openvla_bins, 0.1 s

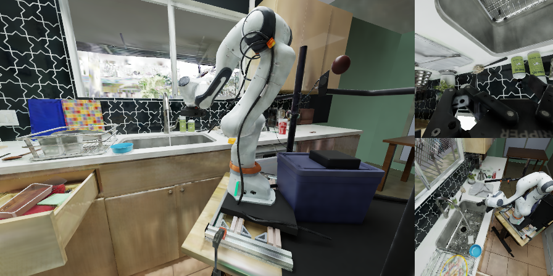R -75 -160 1043, 14 41 90, -98 -9 20, 88. Camera 266, 0 -97 -22

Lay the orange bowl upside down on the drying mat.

139 133 126 125 137 131 254
